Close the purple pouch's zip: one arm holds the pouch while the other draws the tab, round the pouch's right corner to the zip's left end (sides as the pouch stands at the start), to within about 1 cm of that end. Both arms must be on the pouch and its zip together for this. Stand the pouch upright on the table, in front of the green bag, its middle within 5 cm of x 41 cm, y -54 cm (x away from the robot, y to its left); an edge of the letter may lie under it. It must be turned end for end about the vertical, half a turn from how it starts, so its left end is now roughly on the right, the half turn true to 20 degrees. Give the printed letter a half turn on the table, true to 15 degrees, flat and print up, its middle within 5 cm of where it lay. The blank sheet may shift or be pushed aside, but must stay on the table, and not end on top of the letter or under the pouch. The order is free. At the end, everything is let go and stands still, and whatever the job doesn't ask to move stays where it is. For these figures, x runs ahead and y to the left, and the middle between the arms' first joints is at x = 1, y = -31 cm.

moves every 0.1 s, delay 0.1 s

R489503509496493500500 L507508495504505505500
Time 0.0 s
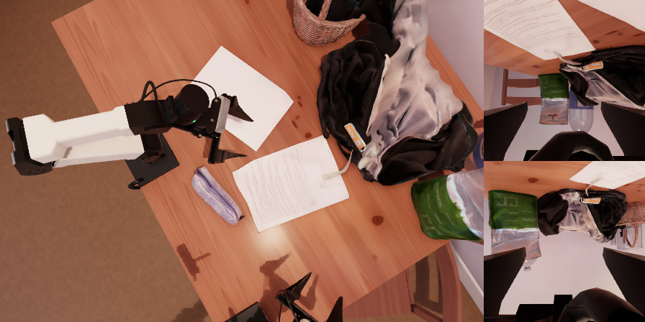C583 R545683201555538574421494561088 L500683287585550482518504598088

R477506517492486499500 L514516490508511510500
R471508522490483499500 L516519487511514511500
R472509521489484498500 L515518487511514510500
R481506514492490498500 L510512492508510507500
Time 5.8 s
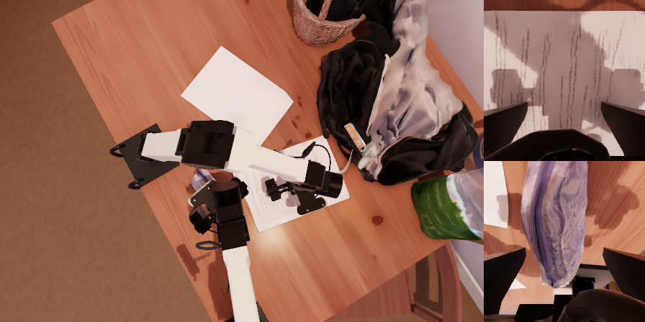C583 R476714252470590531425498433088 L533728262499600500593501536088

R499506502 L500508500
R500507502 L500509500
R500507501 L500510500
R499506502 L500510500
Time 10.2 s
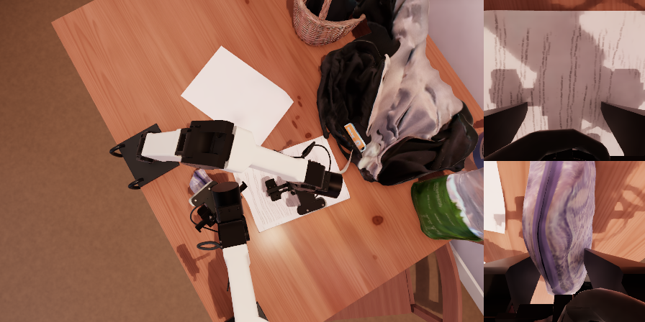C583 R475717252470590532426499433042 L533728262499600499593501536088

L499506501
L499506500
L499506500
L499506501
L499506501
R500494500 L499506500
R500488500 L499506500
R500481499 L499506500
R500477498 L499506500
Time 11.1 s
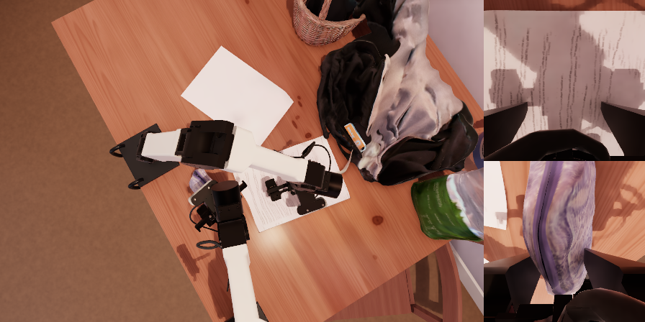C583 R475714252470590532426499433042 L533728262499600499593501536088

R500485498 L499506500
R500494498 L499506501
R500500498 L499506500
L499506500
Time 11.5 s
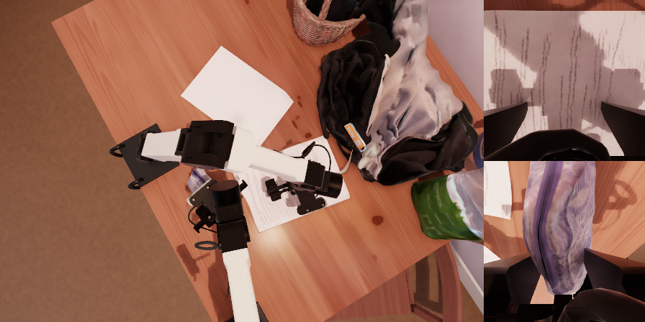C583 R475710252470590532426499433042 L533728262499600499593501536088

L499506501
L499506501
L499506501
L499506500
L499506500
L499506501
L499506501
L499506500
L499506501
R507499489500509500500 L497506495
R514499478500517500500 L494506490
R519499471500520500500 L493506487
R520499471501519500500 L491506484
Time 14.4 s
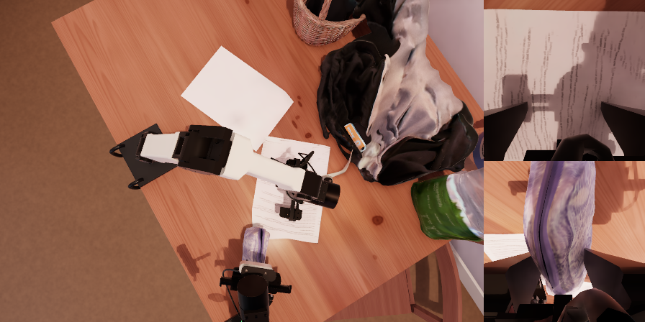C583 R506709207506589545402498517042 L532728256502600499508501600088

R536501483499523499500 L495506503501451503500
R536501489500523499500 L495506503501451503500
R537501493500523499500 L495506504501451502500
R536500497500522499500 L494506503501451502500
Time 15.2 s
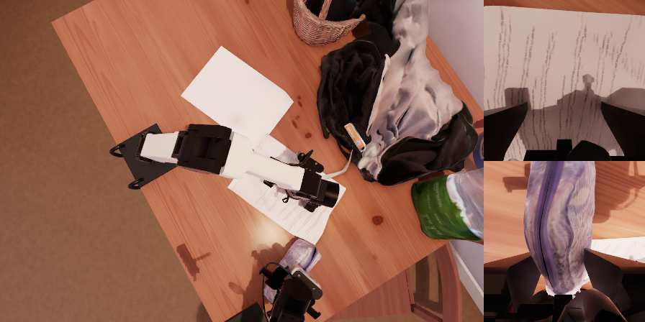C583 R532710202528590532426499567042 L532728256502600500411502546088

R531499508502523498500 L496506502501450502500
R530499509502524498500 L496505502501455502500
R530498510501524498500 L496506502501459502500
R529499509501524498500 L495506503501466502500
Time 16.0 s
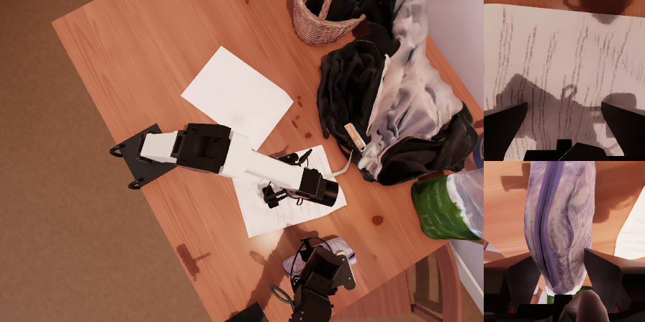C583 R552710209541590513473499596042 L532728256502600499407501463088

R524501503499525499500 L495506503502499502500
R523501503499525499500 L495506503502499502500
R523501502499524498500 L496505503502499502500
R522502501499524498500 L496505503502499502500
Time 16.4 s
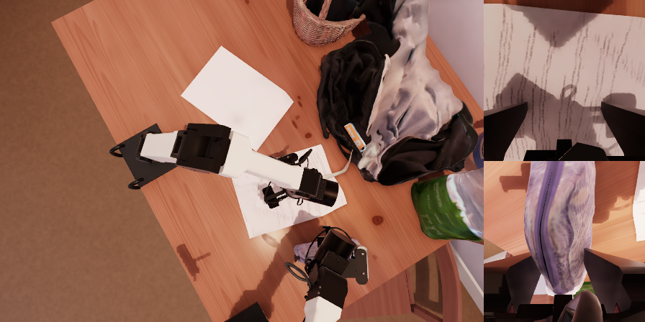C583 R560711213542591501502498600042 L532728256502600499407501462088

R522502501498524498500 L495506503502499503500
R520502501498524499500 L495506503502499502500
R520503500498524499500 L495506503502499502500
R519503499497524498500 L496505503
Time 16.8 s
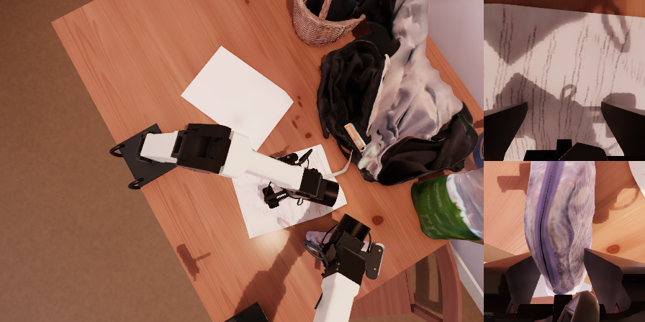C583 R568712216541591489530498595042 L532728256501600499407501462088

R519504499497524498500 L495506503502499502500
R518505499497524499500 L495506503502499502500
R517505498497523499500 L495506503502499502500
R510504495496516499500 L496505503502499502500
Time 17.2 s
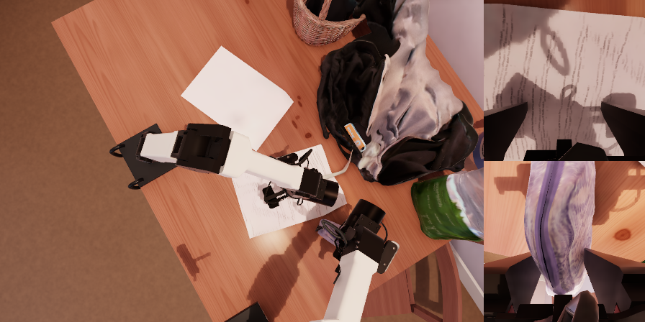C583 R575713218536591478556498583042 L532728256502600499408501462088

R507504495496513499500 L496505503502499502500
R508504496496513499500 L495506503502499502500
R509505496497513499500 L495506503502499502500
R507505494496511500500 L495506503502499502500
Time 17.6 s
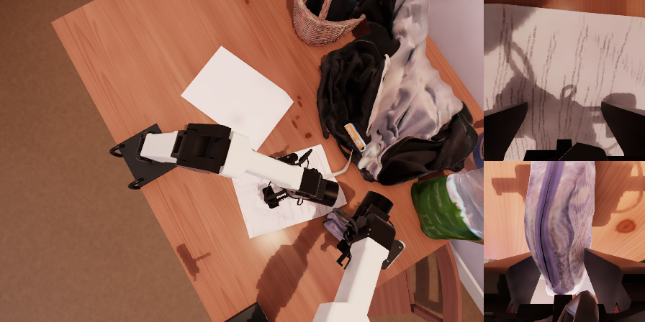C583 R578715219532591472569498572042 L532728256502600499408501462088

R505505494496506500500 L496505503502499502500
R504507495497503500500 L496505503502499502500
R504507496497501500500 L495506503502499502500
R504506496 L495506503502499502500
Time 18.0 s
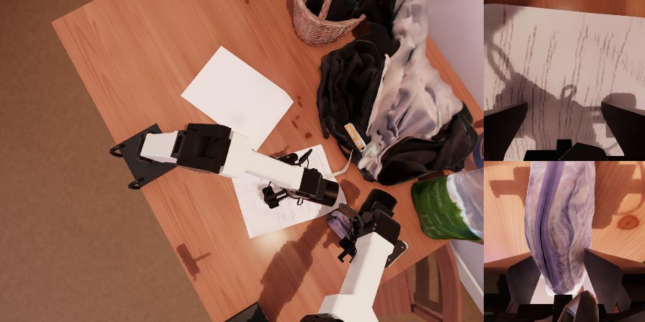C583 R580717219529591469574498567042 L532728256502600499408501462088

R502504496 L495506503502499502500
R501504495 L495506503502499502500
R501503495 L496505503502499502500
R501503495 L496505503
R501503495 L495506503502499502500
R501503495 L495506503502499502500
R501503496 L495506503502500502500
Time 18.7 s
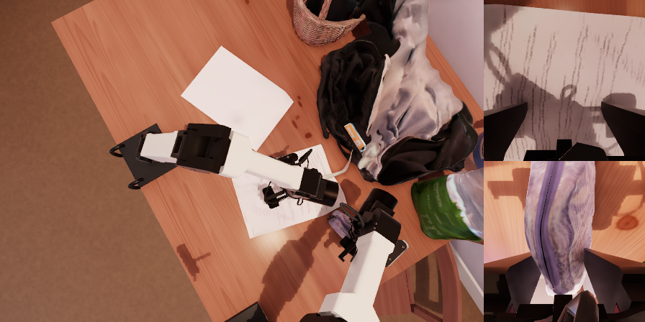C583 R580717220530590469574498567042 L532728256502600499408501462088

R501503496 L495506503502500502500
R500502497 L496505503502499502500
R499502497 L496505503502499502500
R499502498 L495506503502500502500
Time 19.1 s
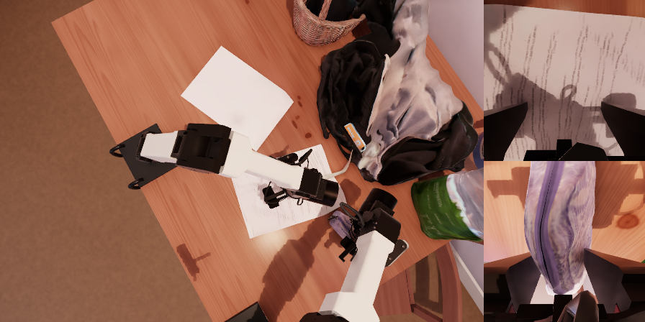C583 R581717219530590468574499567042 L532728256502600499408501462088

R499502498 L495506503502500502500
R499501498 L495506503502499502500
L495505503502499502500
L496505503502500502500
L495506503502500502500
L495506503502499502500
L495506503502486502500
L496505503502472502500
L496505503502463502500
L495506503502461503500
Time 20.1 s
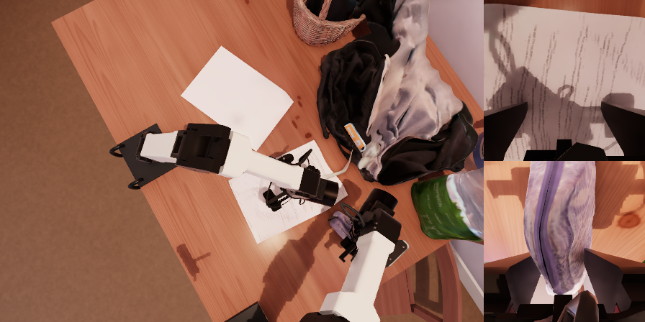C583 R581717219530590468574499567042 L532728256501600499420501439088

L495506503502461503500
L494506503502461503500
L494506504502460503500
L494506504502474502500
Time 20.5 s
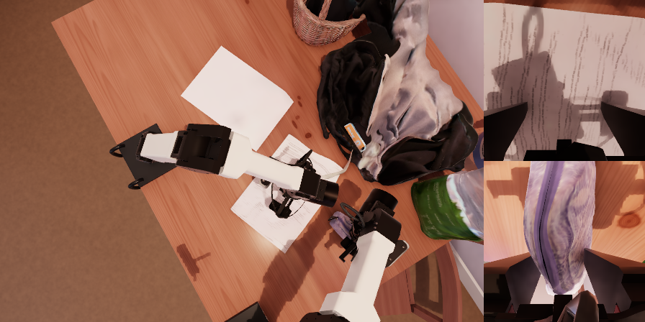C583 R581717219530590468575499567042 L532728256501600499457500410088

L494506504502488502500
L495505503502496502500
L495505503502498503500
L494506504502498503500
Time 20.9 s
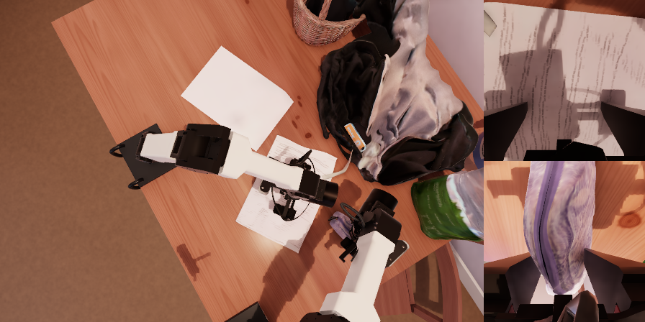C583 R581717219530590468575499567042 L532728256501600499465500406088

L494506504502499503500
L494506504502499502500
L494506504502499502500
L495505503502499502500
L495505503502499503500
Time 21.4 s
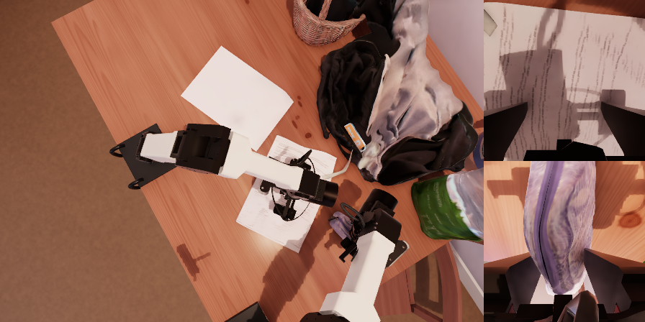C583 R581717219530590468575499567042 L532728256502600499466500406088

L494506504502499503500
L494506504502499503500
L494506504502499503500
L494506504502499503500
L494506504502499503500
L494506504502499503500
L494506504502499502500
L494505504502499502500
L495505503502499502500
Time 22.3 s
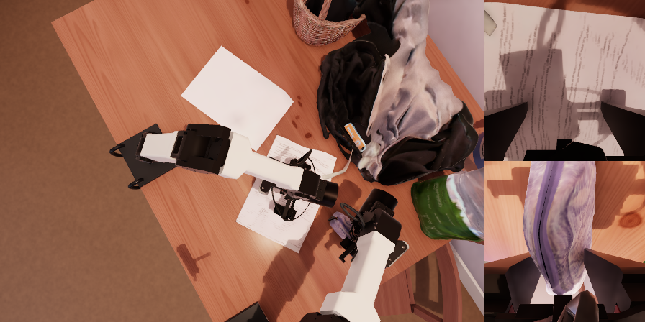C583 R581717219530590467575499566042 L532728256501600499466500406088

L495505504502499503500
L494506504502499503500
L494508504502503503500
L494510504502507503500
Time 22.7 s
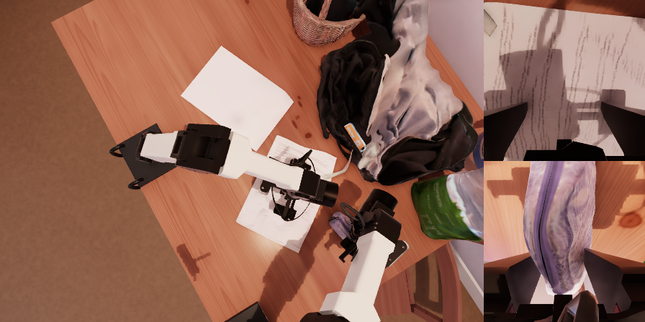C583 R581717218530590467575499566042 L532728256501600499466500406088

L495510505502515503500
L496509505502520503500
L496509506502523503500
L495509506501524503500
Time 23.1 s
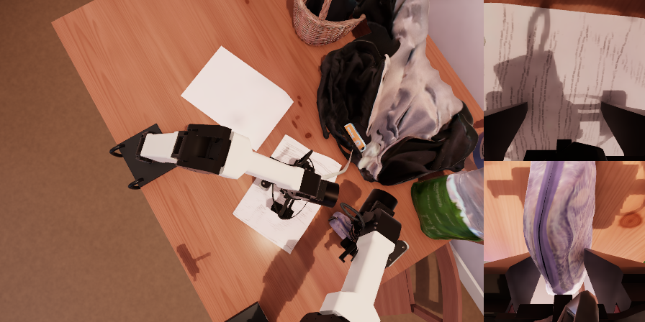C583 R581717218530590467575499567042 L533728256501600498446499416088

L495508507502524503500
L495508507502524503500
L494509508502523503500
L494509509503523503500
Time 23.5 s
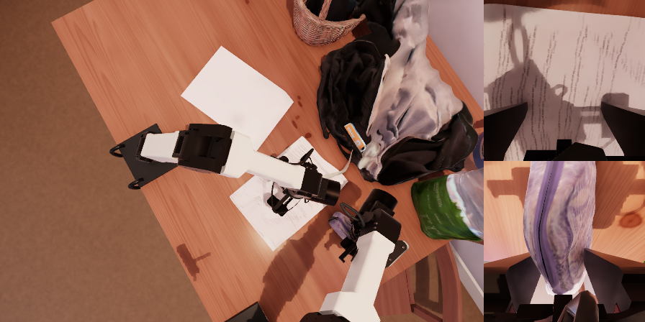C583 R581717218530590467575499567042 L533728256501600497427499432088

L494509509503524503500
L494509509503524503500
L494509509503515503500
L494509509504507503500
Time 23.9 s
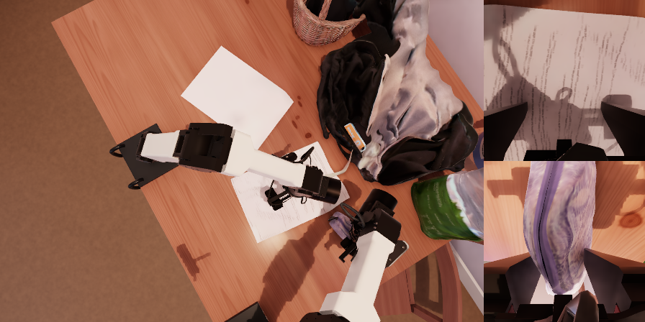C583 R581717218530590467575499567042 L533728256501600496411499454088

L494509509504502503500
L494509509505501503500
L494509509504500504500
L494509509504500503500
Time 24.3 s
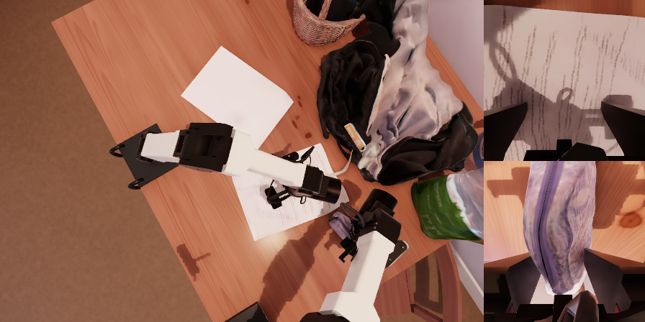C583 R581717218530590467575499567042 L533728256501600495409499458088

L494509509504500503500
L494509509504500503500
L494509509504500503500
L494509509504500503500
L494509509504500503500
L494509509504500503500
L494509508504500503500
R500500500500500500525 L494499508504500503500
R500500500500500500525 L494489508504500503500
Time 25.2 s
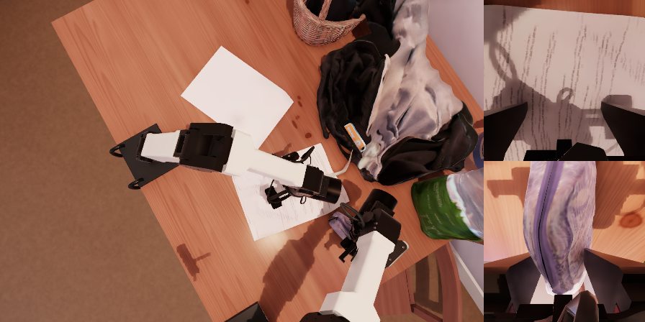C583 R581717218530589467575500567046 L533728256501600495409499458088

R501493502501500499515 L494480518505500504500
R503485504 L499471526504499502500
R504480504502500497500 L504466531504499500500
R505483503502500497500 L502475523503500500500
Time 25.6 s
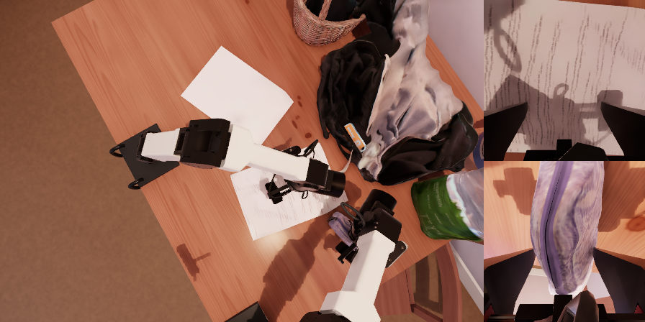C583 R579717218527590466575503566066 L533722261497600497410496458088

R505479503501500496500 L498487513503516500500
R505474503501500496500 L497495506502531500500
R504470503502492493500 L498495504502548499500
R503469503502485490500 L499496504501559498500
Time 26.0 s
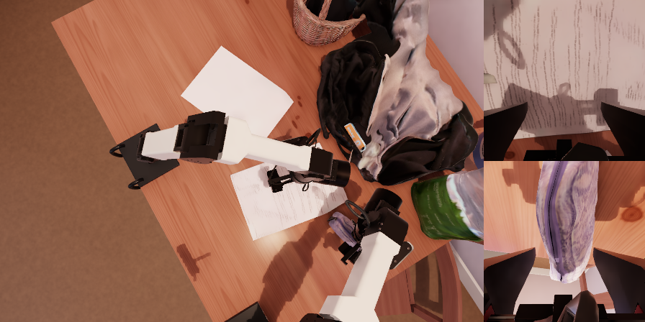C583 R579711218527590466574503567066 L533718265497600497402496480088

R498472507502480487500 L499497504501565498500
R494478509502479485500 L500497504501566498500
R489486511502479485500 L500497504501566498500
R488490512503479485500 L499498505501566498500
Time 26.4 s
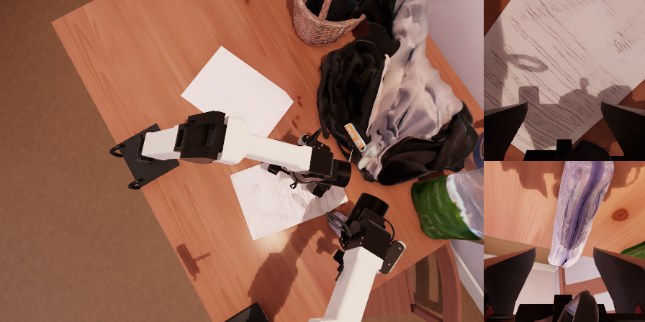C583 R574704218542587475556497583066 L533718265497600497416499554088

R488492513503479486500 L500498504501567498500
R489491514504480485500 L500498504501567498500
R488491514504480485500 L501498504501567498500
R487491514504480485500 L501497504501567498500
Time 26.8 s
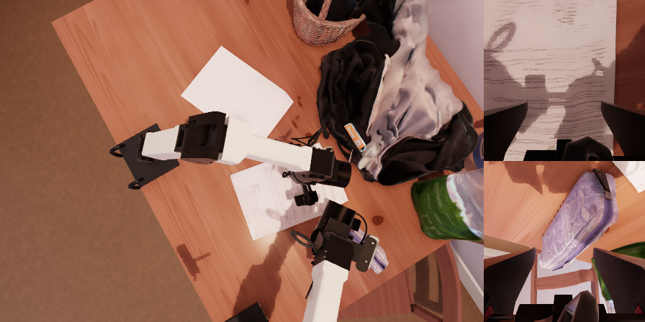C583 R565705221556582489531492595066 L533718265496600496482503598088

R486491515505480486500 L504496502499545491500
R486491515505480486500 L506494500495524486500
R488494516505481486500 L511491498491512481500
R490497516506481486500 L515490497490508479500
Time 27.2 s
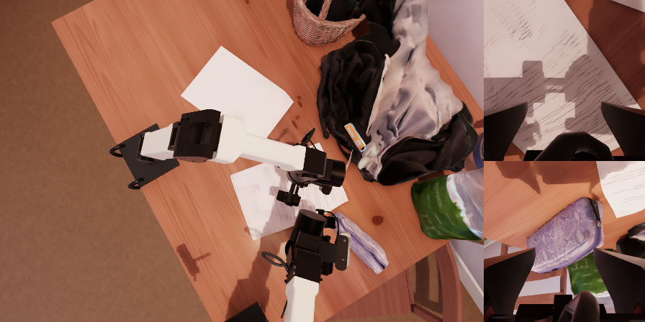C583 R557707223565576506503489599066 L532718265503600492533507594088

R495502516506481486500 L515492496490507479500
R500505517506480486500 L515492495490507479500
R504506518507480486500 L516491495490507479500
R506506518507480487500 L516490496490507479500
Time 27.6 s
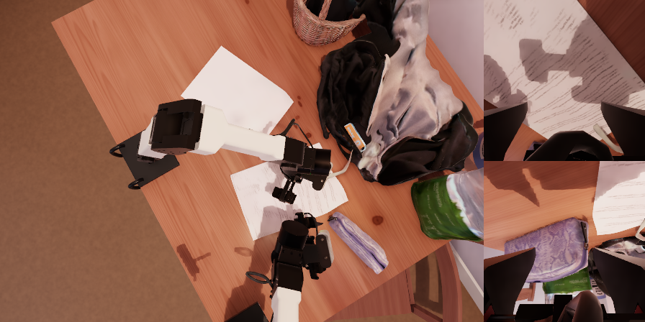C583 R553714225569568524476491597066 L534718263522595478543511590088

R507506519508480487500 L516491496489507479500
R507505519508480488500 L515491496490506480500
R506496517508487491500 L512491497493504485500
R505492516508487490500 L512490496493504485500
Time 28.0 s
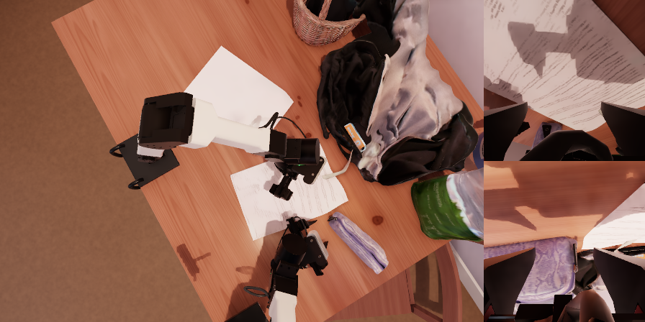C583 R554723228567561542452493588066 L537719262538585463552513585088

R505495514507485490500 L512491496492505483500
R505493512506488492500 L511491498494504486500
R505485513507494494500 L512490498494504485500
R504484511507499495500 L511491497492505482500
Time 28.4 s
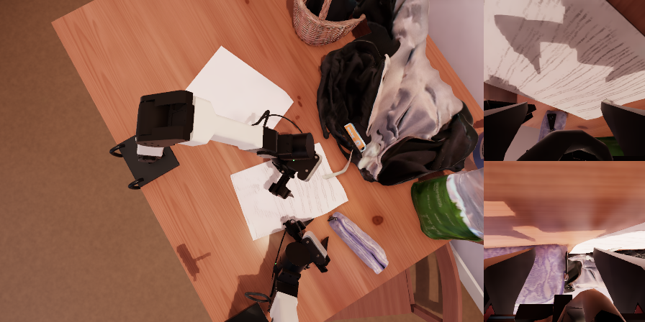C583 R554725230563556554438495578066 L539719260548574453559513580088

R504486507506501496500 L511492497490506480500
R504486507506501497500 L513491496490507479500
R505486506506501497500 L513492496490507479500
R504489505504501497500 L512493496490507479500
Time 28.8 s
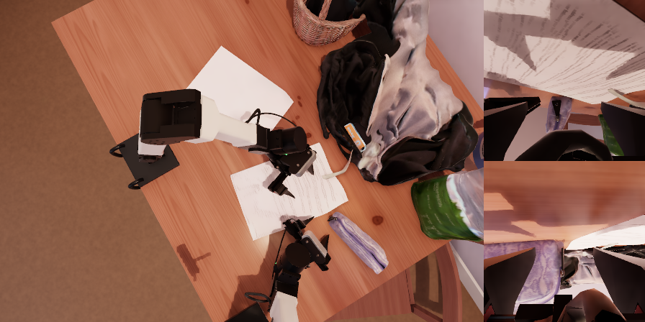C583 R554724231564554555437494578066 L541719259556558441566511574088

R503493502502501498500 L511493497489506479500
R502496501 L510492497489506479500
L508491499493504485500
L506489500497501491500
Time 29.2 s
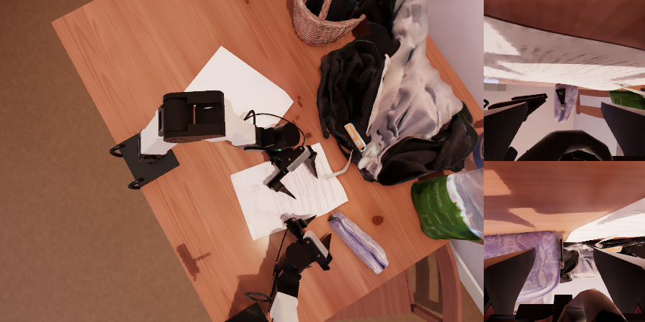C583 R555722232565551556438493578066 L543721257561535429574505567088

L504491501499500496500
L503494501
L502495501
L502496501
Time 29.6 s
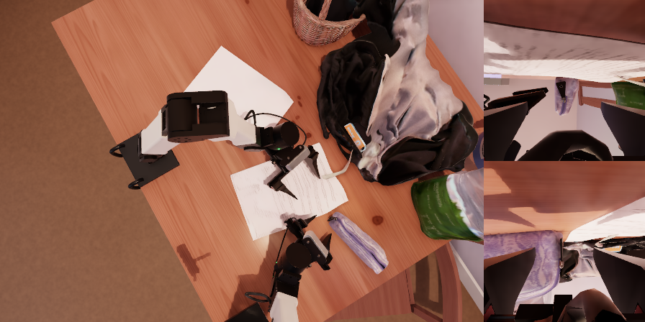C583 R555722232565551556438494578066 L544719257562533429575503566088

L502496501
L502497501
L501497501
L501497501
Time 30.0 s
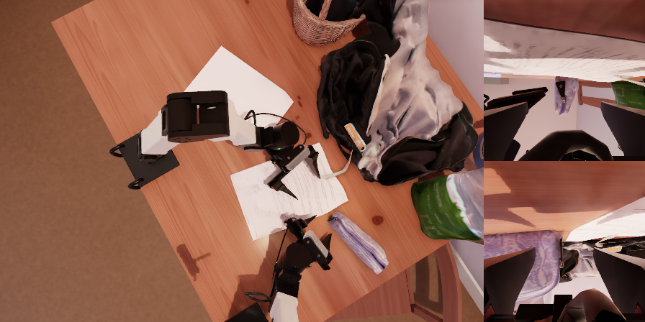C583 R555722232565551556438494578066 L544719257562533429575504566088

hold
hold
hold
R502501502501503500460
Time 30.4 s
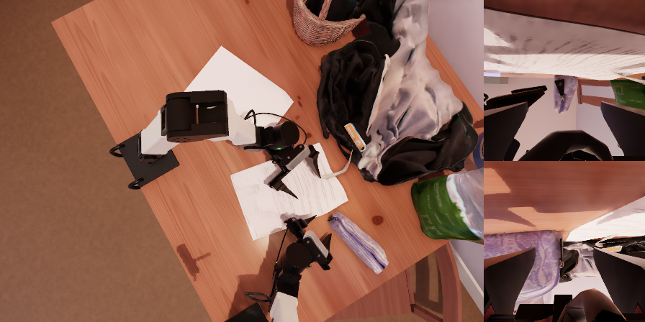C583 R555722232565551556438493578066 L544718257562532429574503567088

R505501504503506499460
R506501505503507499465
R507501505504507499484
R506501506504507499494
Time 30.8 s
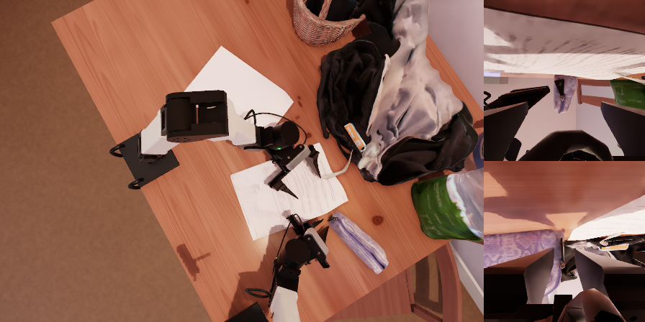C583 R557722233569549553443493582021 L544718257563532429574503567088

R506501505504508499500
R506502505503505500500
R506504504
R505505504
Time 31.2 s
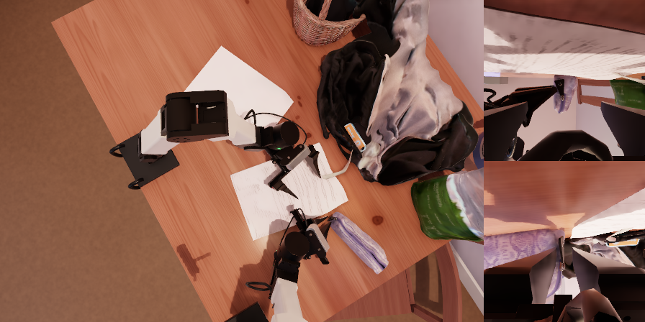C583 R559722235574546549449491585018 L544718257563532429574503567088

R504505504
R504505505
R505505505
R502504503
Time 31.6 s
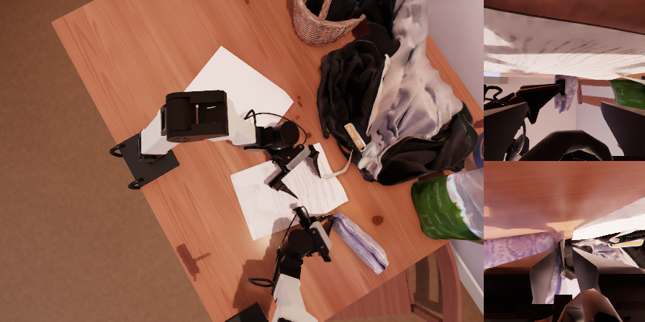C583 R562723237574546549450490586018 L544718257563532429574503567088

R500503501
R499503500
R499503500
R499503500
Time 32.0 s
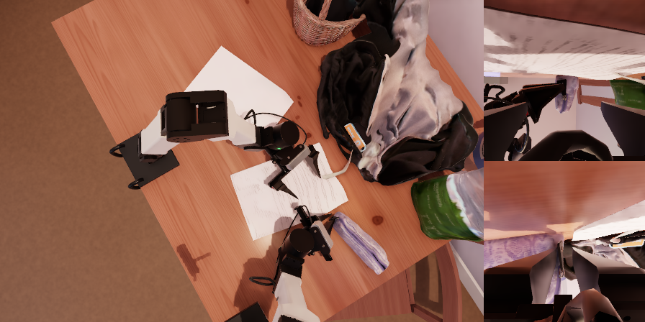C583 R562724237574545549450490586018 L544718257563532429574503567088

R499503501
R499502500
hold
hold
